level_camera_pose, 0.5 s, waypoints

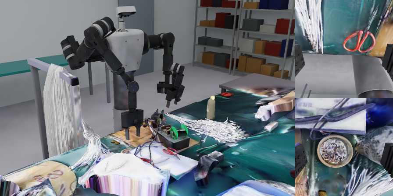R -81 753 1442, 1 98 -20, -65 -15 -74, 79. L 176 757 1942, -20 96 20, -70 1 -72, 80. Camera 894, 0 34 94, 100 0 0
R480688611501598480435485426079 L544689735480596520430501428080

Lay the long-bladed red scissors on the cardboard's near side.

R502690575514596477453486413080 L544689736480596520430501428080
